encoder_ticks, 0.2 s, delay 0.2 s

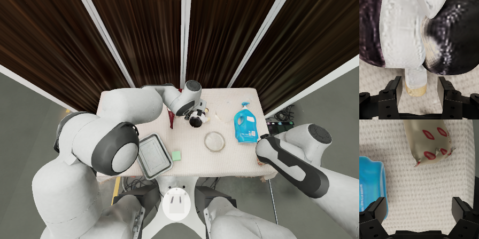R joints -7 -14 -29 -161 -13 148 23, 309 -458 138, 0 -1 -100, -100 4 0, 76. L joints -8 41 -24 -104 26 140 15, 557 -78 39, 1 0 -100, -96 29 -1, 43. Camera 182 -19 861, 38 0 -92, 2 -100 1
1963,1888,1720,220,1898,3727,2310,76,1961,2519,1772,867,2338,3639,2222,43

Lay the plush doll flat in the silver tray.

1963,1888,1720,220,1898,3727,2310,76,1959,2535,1770,886,2340,3634,2222,43
